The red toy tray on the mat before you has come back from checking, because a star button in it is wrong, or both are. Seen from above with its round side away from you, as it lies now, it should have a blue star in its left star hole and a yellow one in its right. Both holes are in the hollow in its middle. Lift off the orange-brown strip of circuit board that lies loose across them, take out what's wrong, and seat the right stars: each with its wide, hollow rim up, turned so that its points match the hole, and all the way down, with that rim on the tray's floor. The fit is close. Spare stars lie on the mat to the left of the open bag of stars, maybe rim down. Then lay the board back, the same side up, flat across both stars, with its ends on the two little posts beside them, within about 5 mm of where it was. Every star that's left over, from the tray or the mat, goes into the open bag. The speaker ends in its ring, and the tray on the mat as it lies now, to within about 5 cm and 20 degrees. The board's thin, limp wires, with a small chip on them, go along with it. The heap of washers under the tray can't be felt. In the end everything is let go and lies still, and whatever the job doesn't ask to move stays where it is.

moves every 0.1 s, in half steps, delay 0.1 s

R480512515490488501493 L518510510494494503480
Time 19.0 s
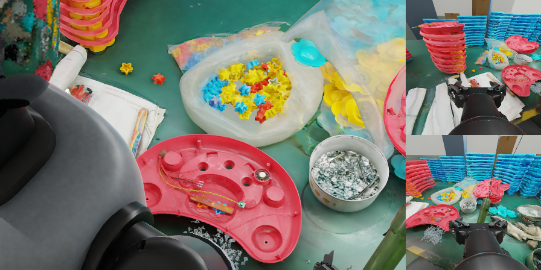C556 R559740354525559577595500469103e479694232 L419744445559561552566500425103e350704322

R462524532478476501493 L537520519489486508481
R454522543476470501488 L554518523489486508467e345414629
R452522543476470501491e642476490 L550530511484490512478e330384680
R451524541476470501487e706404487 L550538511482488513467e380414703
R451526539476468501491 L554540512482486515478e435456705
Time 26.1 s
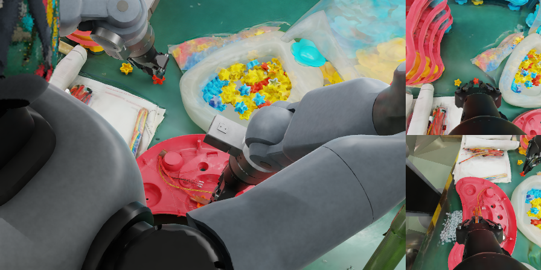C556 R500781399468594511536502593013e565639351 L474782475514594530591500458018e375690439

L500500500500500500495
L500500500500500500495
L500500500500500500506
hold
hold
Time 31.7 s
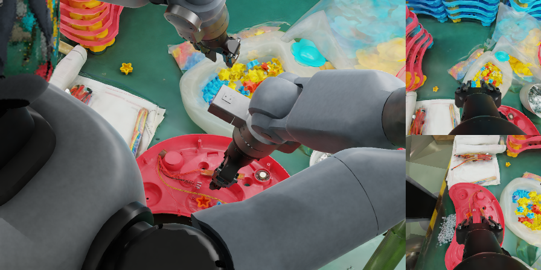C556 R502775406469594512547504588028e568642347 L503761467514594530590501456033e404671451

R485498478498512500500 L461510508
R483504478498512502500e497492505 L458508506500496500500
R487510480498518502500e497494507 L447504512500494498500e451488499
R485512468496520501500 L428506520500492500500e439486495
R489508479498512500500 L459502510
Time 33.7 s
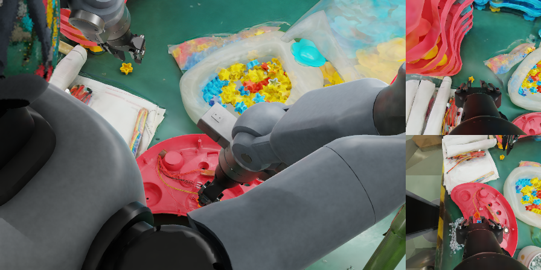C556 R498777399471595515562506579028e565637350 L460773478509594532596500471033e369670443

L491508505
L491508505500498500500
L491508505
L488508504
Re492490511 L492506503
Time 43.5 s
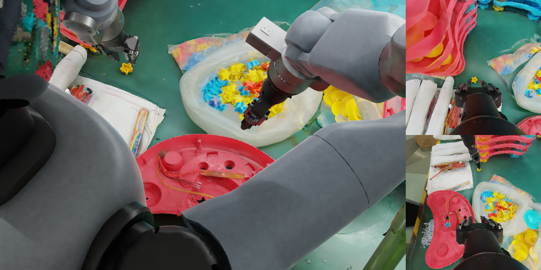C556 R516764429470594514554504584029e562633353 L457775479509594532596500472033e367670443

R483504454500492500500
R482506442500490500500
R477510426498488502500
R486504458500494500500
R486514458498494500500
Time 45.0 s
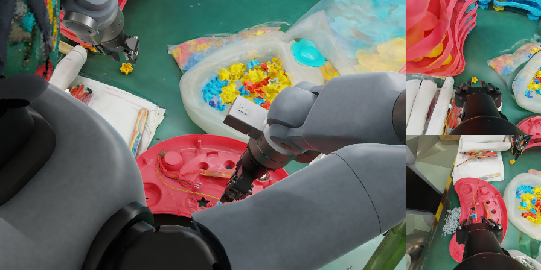C556 R506775400467594507539507592029e567636345 L457775479509594532596500472033e367670443

R498508486
R496508488500498500500
R496508488
R496508488
R497504492
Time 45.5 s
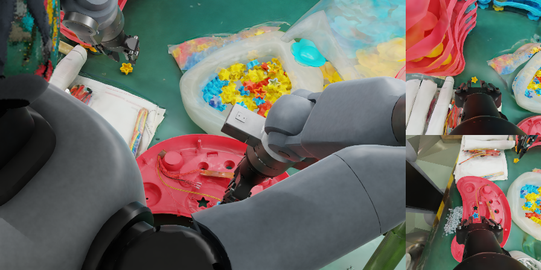C556 R506776397467594507537506593029e568637345 L457775479509594532596500472033e367670443

R497502496
hold
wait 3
R498508498500502500500
R498516500500506500500
R496516499498506500500
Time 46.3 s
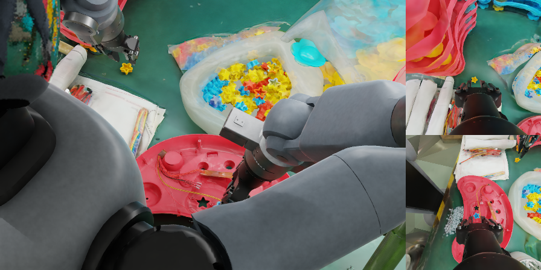C556 R505778396467594508539506592029e568638345 L457775479509594532596500472033e367670443

R498512502500506500500
R499508504
R498510500
R498510502
R496512503
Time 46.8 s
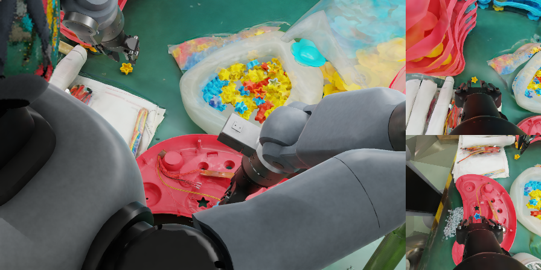C556 R504781396467594508541507591029e568640346 L457775479509594532596500472033e367670443

R499508504
R500502502500500500495
R500502502500500500495
R500502502500500500492
R501502504500500500492
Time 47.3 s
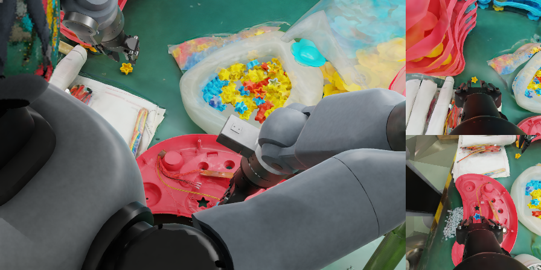C556 R504782397467594508541507591026e568641346 L457775479509594532596500472033e367670443

R500502502500500500492
R500502500500500500492
R500502500500500500495
R500502502500500500495
R500502502500500500506
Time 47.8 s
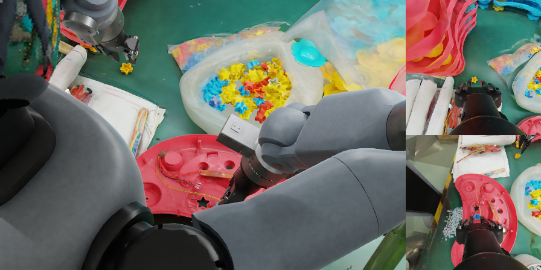C556 R504782397467594508541507591024e568641346 L457775479509594532596500472033e367670443

hold
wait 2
R500488500
R500474500
R500468502
R500472502
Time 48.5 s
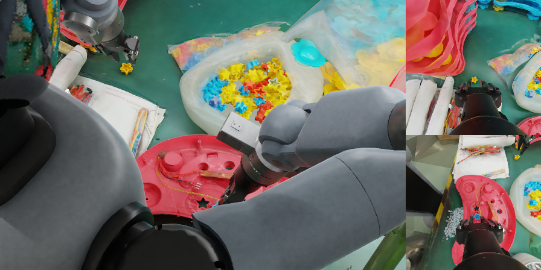C556 R504778397467594508541507591024e568640345 L457775479509594532596500472033e367670443

R498482498504512497500
R495488497506524497500
R488492490504518499500
R488494488504518497500
R491492491506524497500
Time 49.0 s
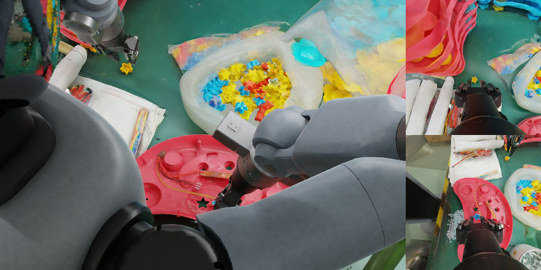C556 R504776396472594517555501583024e570639340 L457775479509594532596500472033e367670443

R488494488504518499500
R491496491500508500500e498494502
R495496497e494488511
R500496502
hold
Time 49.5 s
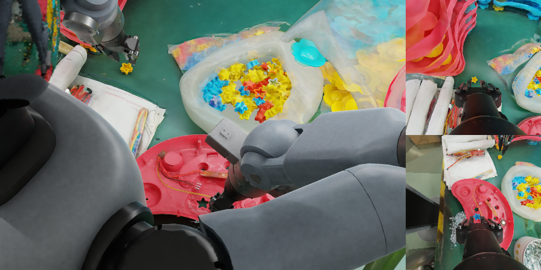C556 R503775395474594521562500578024e571640339 L457775479509594532596500472033e367670443

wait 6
R483502509
R472502514500502500500
R470504514500504500500
R477506511e485498535
R483506507e482490533
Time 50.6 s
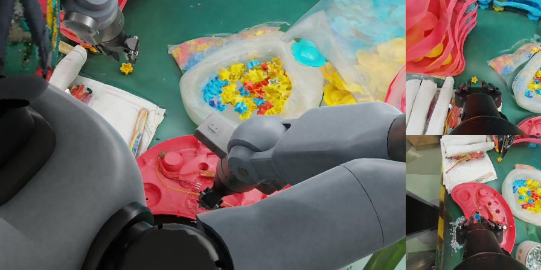C556 R497775397474594521564501577024e569641343 L457775479509594532596500472033e367670443

R495506509502502498500
R497508510
R495508507e489496522
R501510506e487492520
R511510506
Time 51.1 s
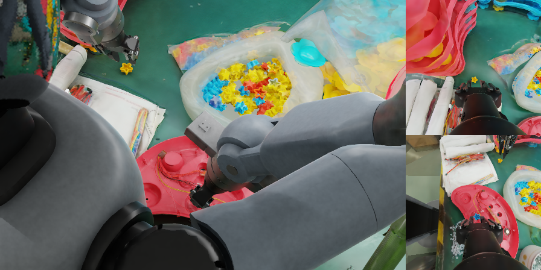C556 R495777399474594522564500577024e567641348 L457775479509594532596500472033e367670443

R511508505
R504506501
R502504500
R502504500e494492511
R502504500e492490511
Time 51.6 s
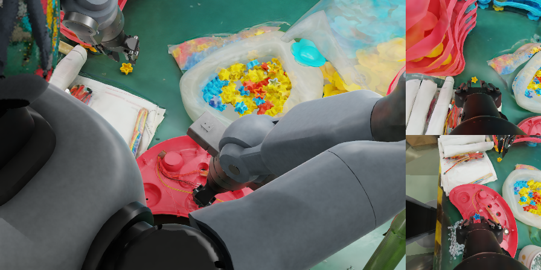C556 R496778400474594522564500577024e566640350 L457775479509594532596500472033e367670443

R504504501
R502504502
hold
hold
hold
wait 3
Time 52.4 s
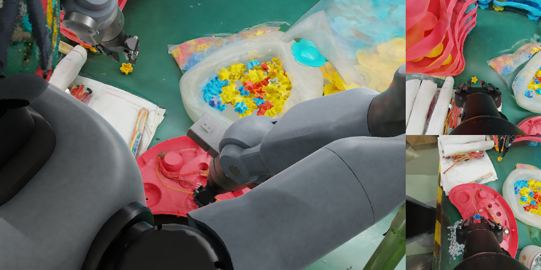C556 R496778400475594522564499577024e565639351 L457775479509594532596500472033e367670443

hold
hold
R502500500
hold
R502500502
R502500502
R500502500
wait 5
R500502500
R500504500
R500504500
R500504500
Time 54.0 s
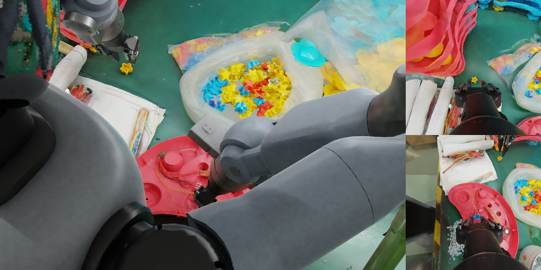C556 R496779400475594522564499576024e565640351 L457775479509594532596500472033e367670443

R500504500
R500506498
R500508498
R500510498
R500506500
hold
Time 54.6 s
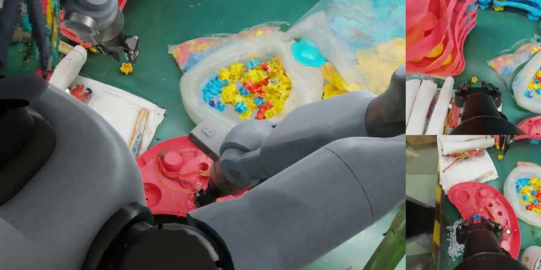C556 R496781400475594522564499577024e565641352 L457775479509594532596500472033e367670443

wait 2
L500512502
L499524506502504500500
R500500500500500500514 L499530506
R500500500500500500510 L498528502498504500500
R500500500500500500506 L502520502
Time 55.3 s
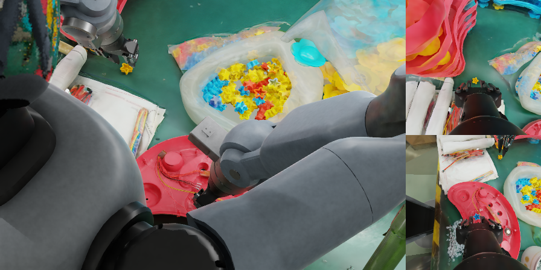C556 R496781400475594522564499576033e565640351 L457780481510594532595500470033e367671443

L501516504
R506478499 L504510499500502500495
R510456499 L502506498500502500495
R530446496 L504502497500502500492
R543446490 L502502498500500500492
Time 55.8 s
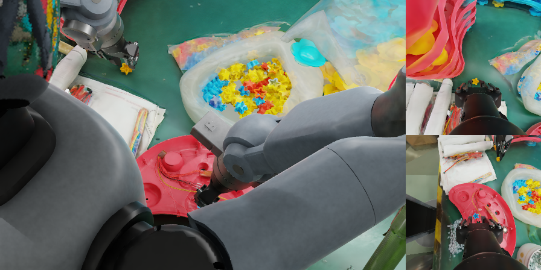C556 R499774399474594522564500577033e566636348 L457781481510594532595500470027e368672443

R555446488 L502502498500500500492
R533466493 L502502498500500500492
R539474492 L502502498500500502492
R552472484 L502502498500500500495
R569464488 L502502498500500500506
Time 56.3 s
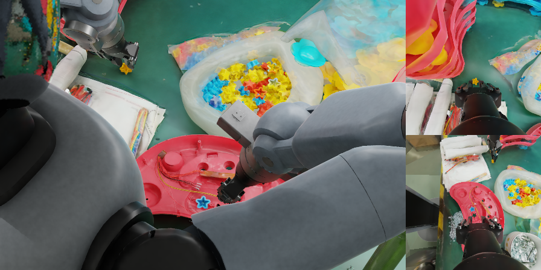C556 R511766396474594522564500577033e569626336 L457781481510594533595501470024e368672443

R542476494
R544482496
R555478488
R569476490
R548482495
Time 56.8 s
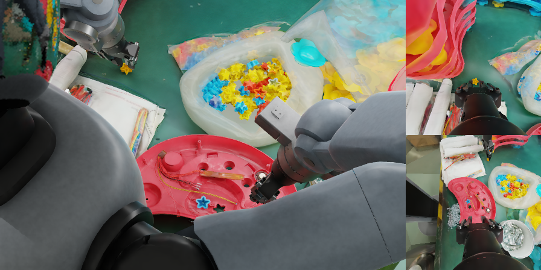C556 R524760393474594522564500577033e570620326 L458781481510594533595500470024e368672443

R540484496
R536484495
R538486497
R530488496e504500471
R524490497e505502475
